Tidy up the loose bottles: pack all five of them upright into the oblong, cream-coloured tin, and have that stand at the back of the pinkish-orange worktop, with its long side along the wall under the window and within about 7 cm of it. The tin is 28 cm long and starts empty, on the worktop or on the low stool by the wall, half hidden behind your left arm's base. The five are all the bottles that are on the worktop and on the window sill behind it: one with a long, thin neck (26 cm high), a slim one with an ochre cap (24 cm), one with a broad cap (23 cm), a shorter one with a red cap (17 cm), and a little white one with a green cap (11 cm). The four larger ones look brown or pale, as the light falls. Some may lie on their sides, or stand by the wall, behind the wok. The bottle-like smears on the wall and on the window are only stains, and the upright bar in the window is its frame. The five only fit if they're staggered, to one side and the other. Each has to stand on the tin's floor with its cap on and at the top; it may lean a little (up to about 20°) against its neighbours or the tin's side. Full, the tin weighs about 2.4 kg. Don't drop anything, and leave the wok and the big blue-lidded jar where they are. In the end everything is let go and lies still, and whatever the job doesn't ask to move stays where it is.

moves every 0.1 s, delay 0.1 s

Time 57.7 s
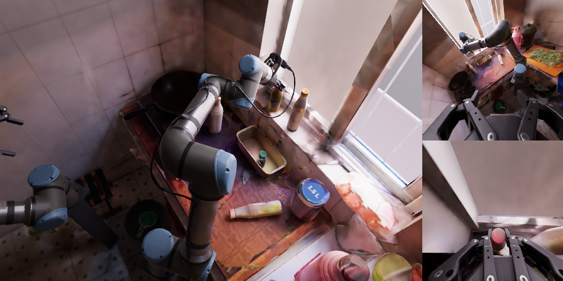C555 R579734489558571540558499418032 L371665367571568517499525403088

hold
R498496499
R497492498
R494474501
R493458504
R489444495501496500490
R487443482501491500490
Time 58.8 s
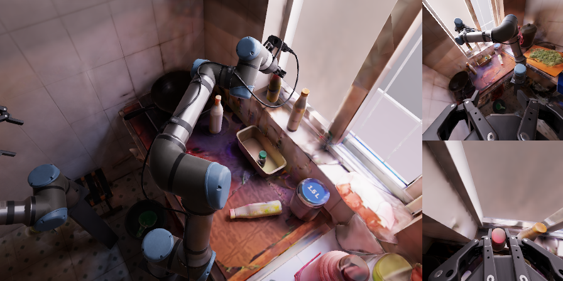C555 R570704478554571545564500423032 L371665367571568517499525403088

hold
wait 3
R500505499
R498516497
R494532493
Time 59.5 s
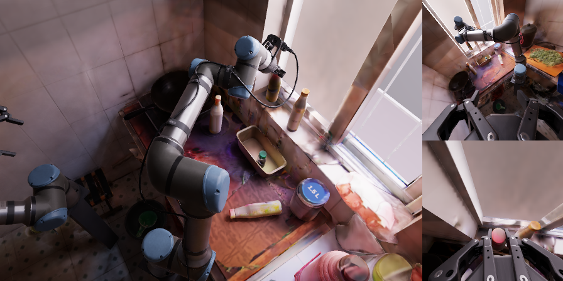C555 R570706478554571545564500423032 L371665367571568517499525403088

R490546487
R487558480
R484565474
R482567468
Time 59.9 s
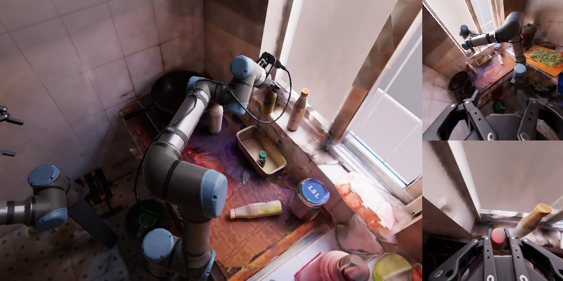C555 R566727471554571545564500423032 L371665367571568517499525403088

R481566463
R481561461
R482552462
R486539469
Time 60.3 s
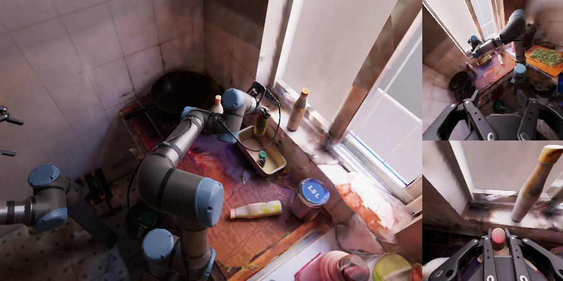C555 R559750457554571545564500423032 L371665367571568517499525403088

R491523480
R496509491
R499501498
hold
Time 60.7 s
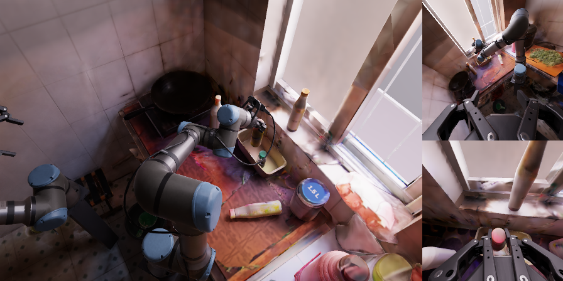C555 R556757452554571545564500423032 L371665367571568517499525403088

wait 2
R501505500501499500490
R502511500
R503517500
R503517501
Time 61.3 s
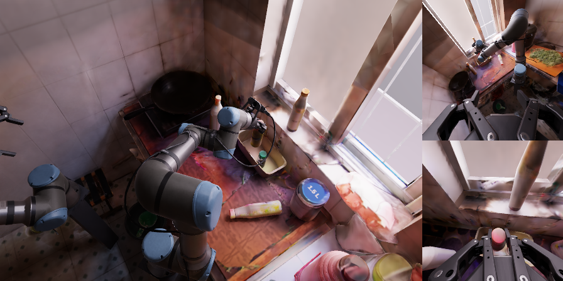C555 R557759453554570546565500424032 L371665367571568517499525403088

R502513501
R500513499
R499514498
R499517497
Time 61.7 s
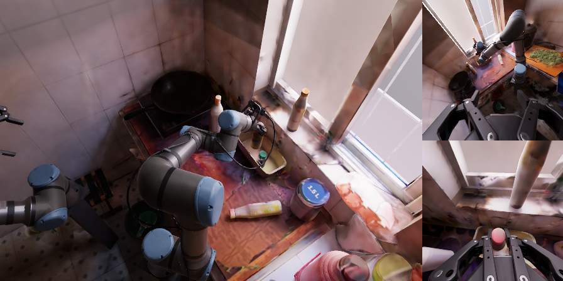C555 R557764453554570546565500424032 L371665367571568517499525403088

R499517498
R499517497
R498517498
R497516498
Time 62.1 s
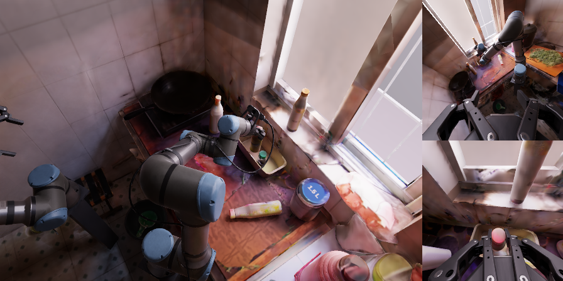C555 R557770452554570546565500424032 L371665367571568517499525403088

R497516498
R497516498
R497517498
R496516499
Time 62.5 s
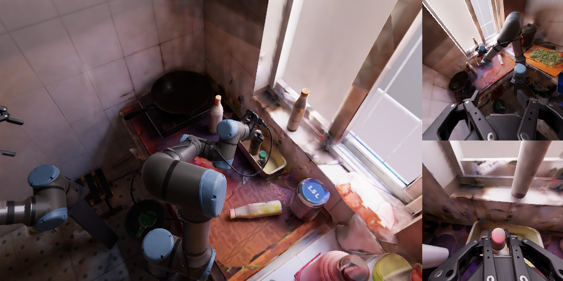C555 R556776451554570546565500424032 L371665367571568517499525403088

R497513499
R498510500
R500507500
R500506500
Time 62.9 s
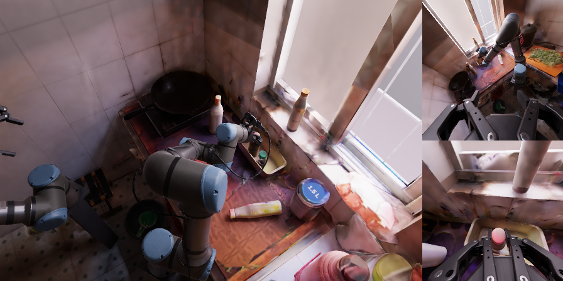C555 R555780451554570546565500424032 L371665367571568517499525403088

R500504500500499500514
R500502500500499500513
R500501499500500500513
R500501499499500500508
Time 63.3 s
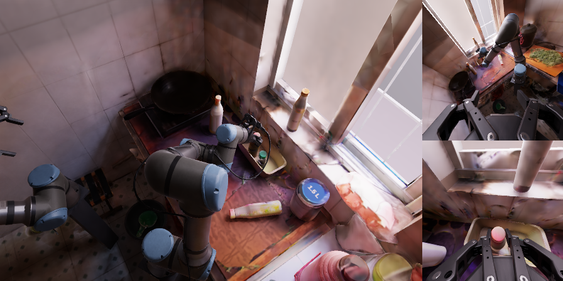C555 R555781451554570547565501424045 L371665367571568517499525403088

hold
hold
hold
hold
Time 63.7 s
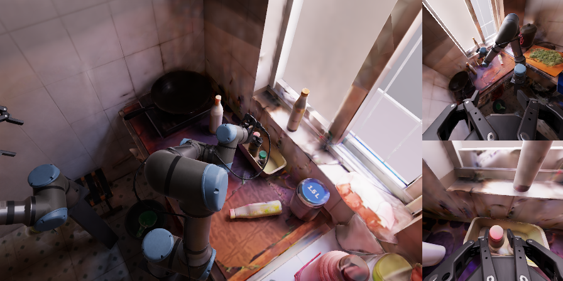C555 R555781451554571546565500424045 L371665367571568517499525403088

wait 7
R497496497
R493492494
R484478486500501500540
R477466480500501500540
R483473485500500500540
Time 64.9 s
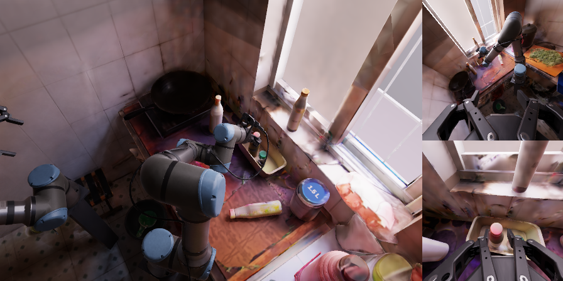C555 R550774447554571546565500424058 L371665367571568517499525403088

R493489493500500500529
R501503500500500500517
R501501499500500500506
hold
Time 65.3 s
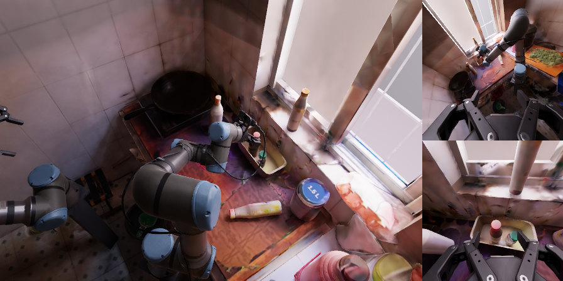C555 R548771445554570546565500424087 L371665367571568517499525403088

R501502499
R501501499
hold
hold
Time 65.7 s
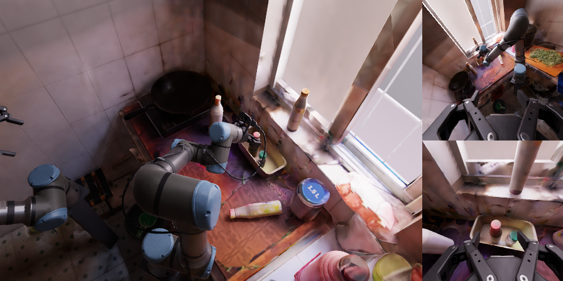C555 R548771445554571546565500424087 L371665367571568517499525403088

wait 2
R502507484499503503500
R504525443496512509500
R503548388493523517500
R495564348490532522500
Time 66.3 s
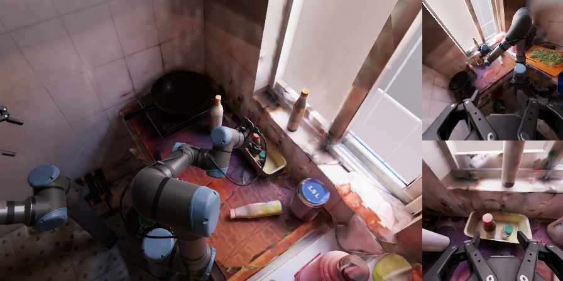C555 R549779426552578536554502416087 L371665367571568517499525403088

R493544395493523515500
R483543398493523514500
R476543400493523513500
R474543399493524513500
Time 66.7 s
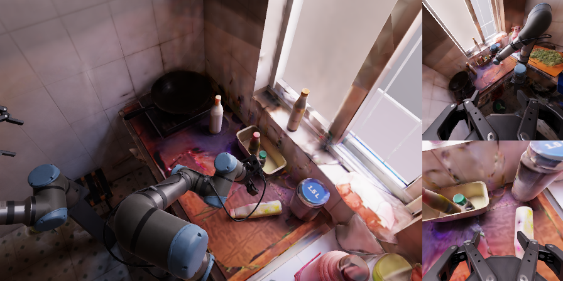C555 R543798382541590511523502403087 L371665367571568517499525403088

R486519455497511506500
R496505490499503502500
hold
hold
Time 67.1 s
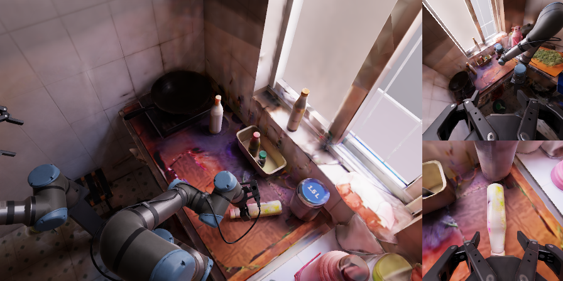C555 R540803370537593505513500401087 L371665367571568517499525403088

hold
hold
R502506501
R504511501
R506515501
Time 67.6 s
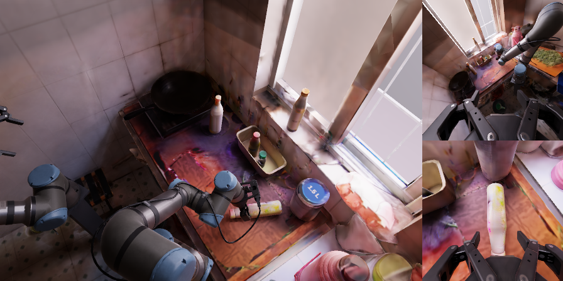C555 R540805371537593504513500401087 L371665367571568517499525403088

R505516500500499500500
R505515500
R505515500
R505515501
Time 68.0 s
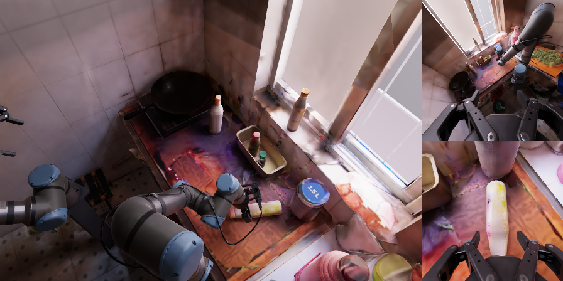C555 R543810371537593505514500401087 L371665367571568517499525403088

R505516501
R505516500
R505515500
R502509500500499500460
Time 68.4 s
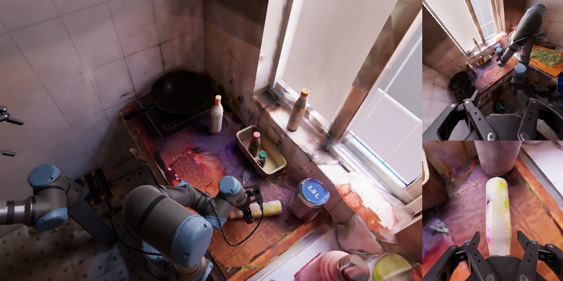C555 R545816372537593505514500401087 L371665367571568517499525403088

R500504500500499500460
R499500499501500500460
R500500500501500500460
R500500499500500500460
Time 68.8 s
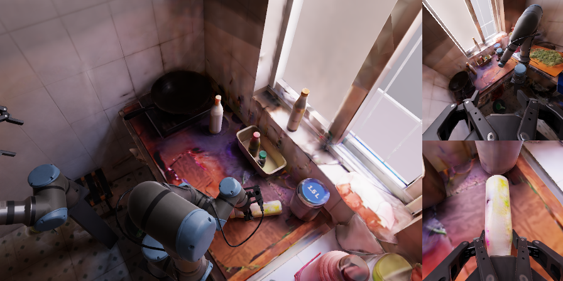C555 R545816372537593506514500401061 L371665367571568517499525403088

R500500500500500500460
R500500500500500500460
hold
hold
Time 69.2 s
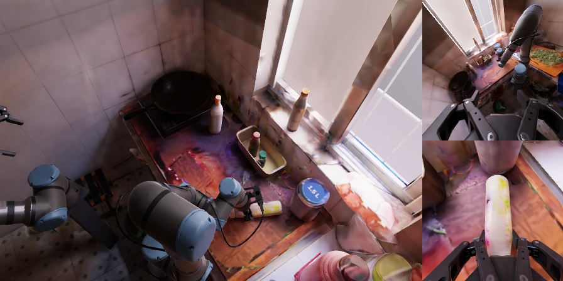C555 R545816372537593506514500401060 L371665367571568517499525403088

hold
hold
R500496500
R500492500
R500474500
